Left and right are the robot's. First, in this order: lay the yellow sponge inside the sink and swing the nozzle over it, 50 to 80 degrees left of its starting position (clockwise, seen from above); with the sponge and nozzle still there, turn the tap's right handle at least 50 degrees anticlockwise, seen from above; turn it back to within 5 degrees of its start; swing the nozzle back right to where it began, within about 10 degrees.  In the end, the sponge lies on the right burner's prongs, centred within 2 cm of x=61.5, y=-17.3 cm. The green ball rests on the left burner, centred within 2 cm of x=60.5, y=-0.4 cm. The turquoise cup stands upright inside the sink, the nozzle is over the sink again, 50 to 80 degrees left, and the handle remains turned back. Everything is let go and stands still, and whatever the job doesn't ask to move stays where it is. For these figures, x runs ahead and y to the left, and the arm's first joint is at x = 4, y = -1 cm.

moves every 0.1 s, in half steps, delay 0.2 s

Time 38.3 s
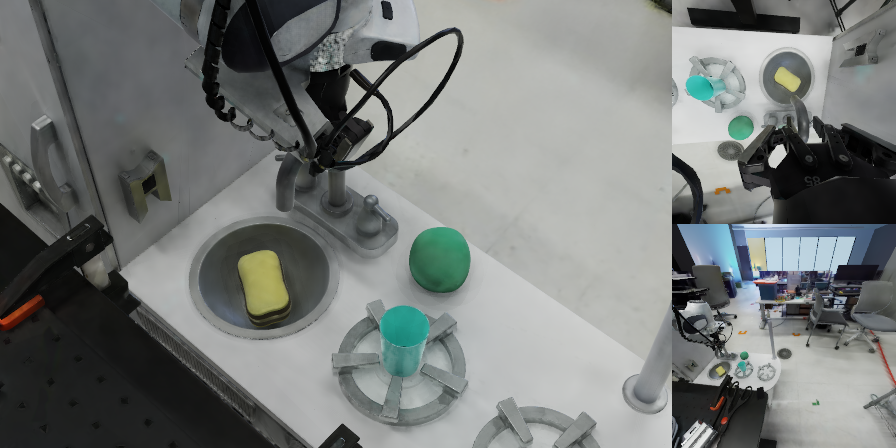C552 R494686420489599510425485565042e459536348

R498496497
R498496497
R498496497
R498496497
R499496496
R499496496
R499496496
R500496497
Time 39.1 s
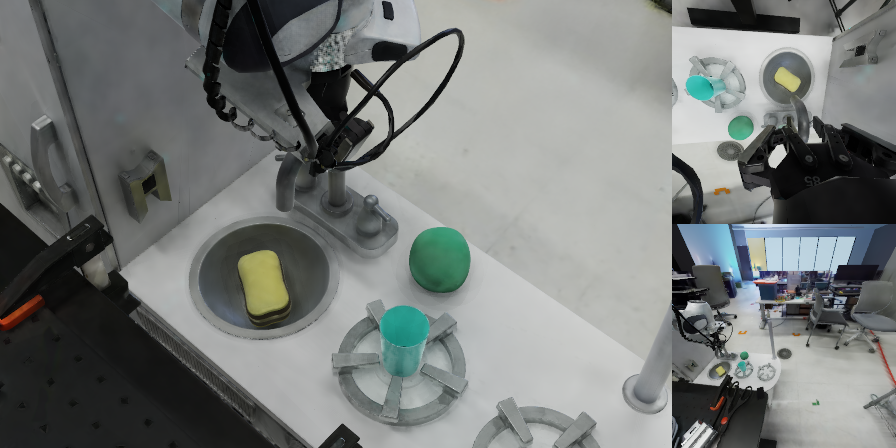C552 R493686420489599510425485564042e459536348

R500496497
R500496497
R500496497
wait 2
R499500496
R499500496
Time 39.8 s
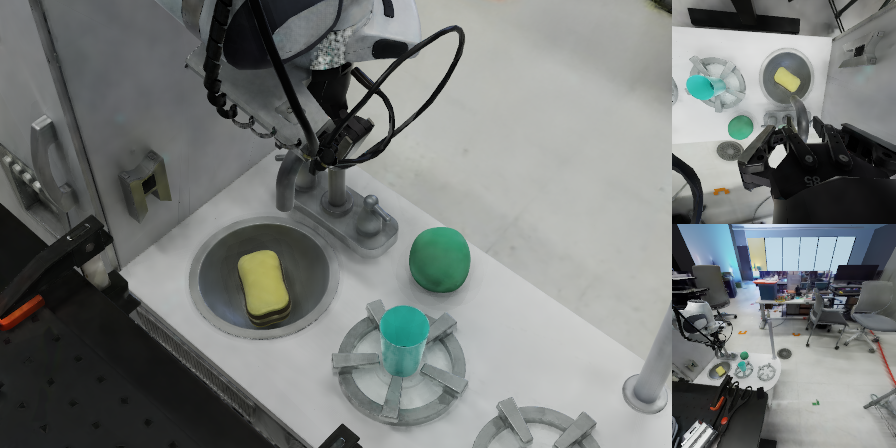C552 R493685420489599510425485564042e459535348

R499500496
R499500496499500498460
R500500497499500498460
R500500497499500498461
R500500500499500498470
R500500500499500498480
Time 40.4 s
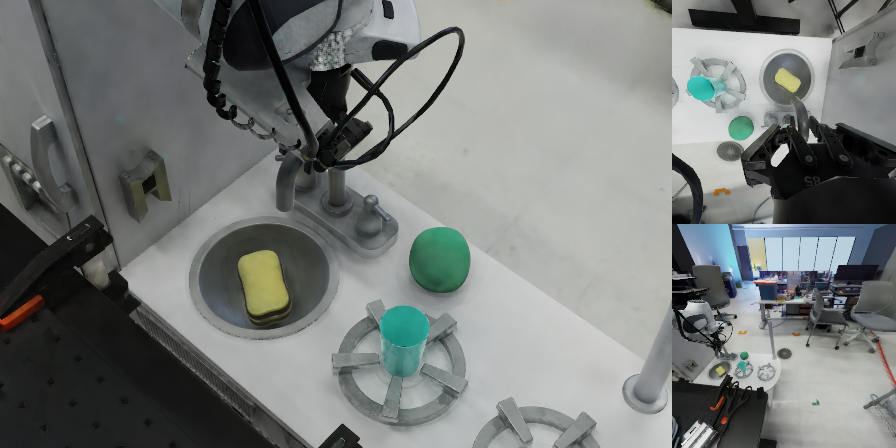C552 R493685420489599509425485564021e459535348

R500500500499500498480
R500500500499500498480
hold
hold
hold
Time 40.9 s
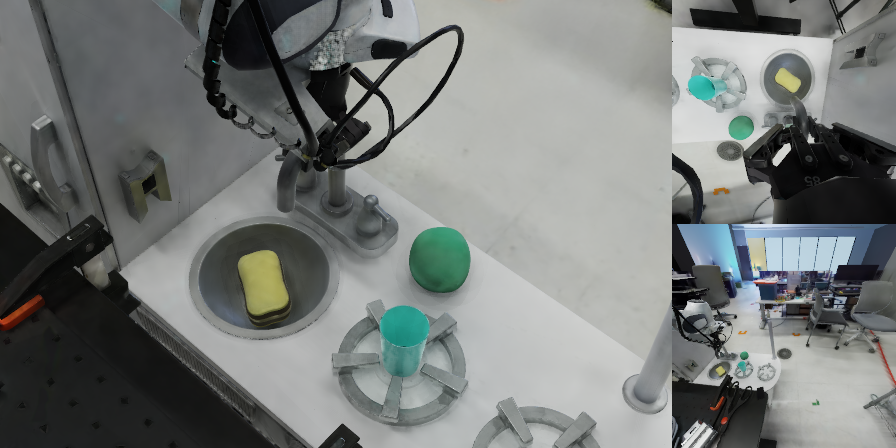C552 R493685420489599509424486564021e459535348

hold
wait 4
R508500494500486500490
R514500489500468500490
R524500485501444502490
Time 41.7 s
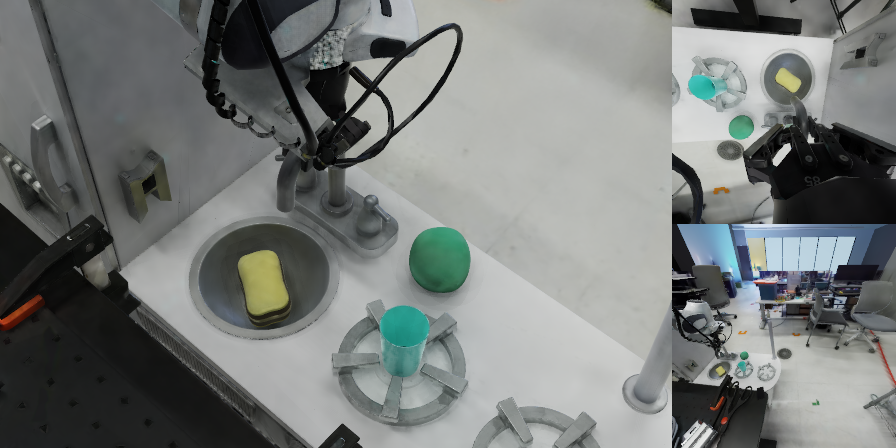C552 R493685420490599508424487563021e459535348

R533500481501428504490
R540500483501418504490
R542500486499414506490
R543500491499412506490
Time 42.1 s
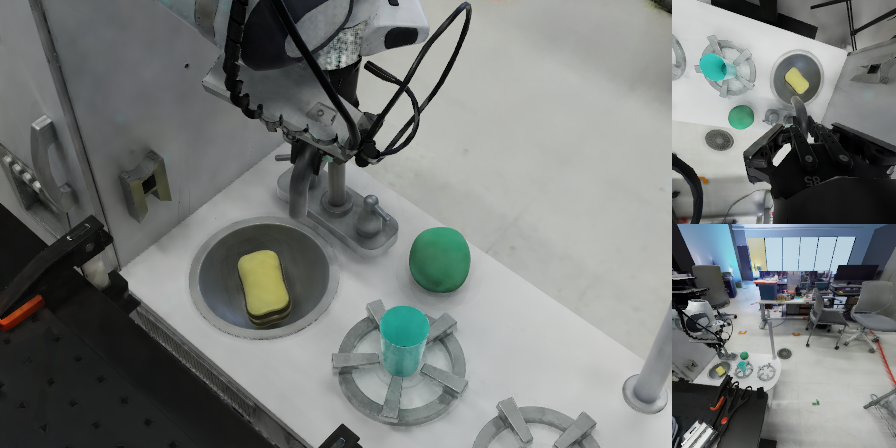C552 R497685418490599505408488537021e462536346

R544500495499412506490
R543500501499416506490
R541500505499420506490
R535500507498432507490
